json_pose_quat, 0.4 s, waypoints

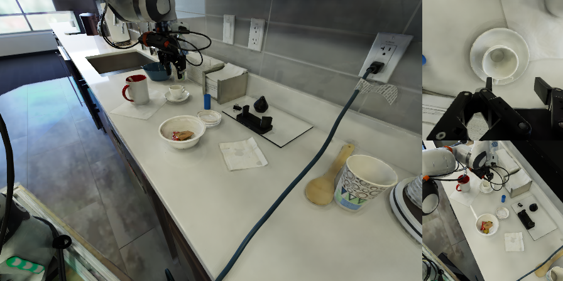R 708 148 106, 6 2 -100, 8 100 2, 61. Camera 71 -423 404, 67 40 -63, 51 -86 -1
{"arm": {"position": [0.708, 0.148, 0.106], "rotation": [0.031, 0.040, 0.999, 0.010], "gripper": 0.061}}

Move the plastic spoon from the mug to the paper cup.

{"arm": {"position": [0.567, 0.206, 0.173], "rotation": [0.156, -0.161, 0.974, 0.036], "gripper": 0.028}}
